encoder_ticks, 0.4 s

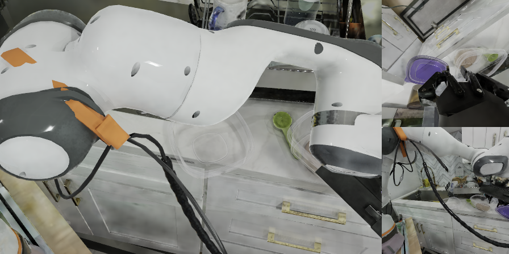R joints -19 27 -20 -92 34 123 -53, 620 -365 72, 31 17 -94, 0 98 18, 41. Camera 119 -428 820, 36 40 -84, 74 -67 0
1828,2360,1821,1001,2439,3449,1441,41

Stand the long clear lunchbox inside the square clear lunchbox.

1833,2349,1820,988,2438,3454,1441,40
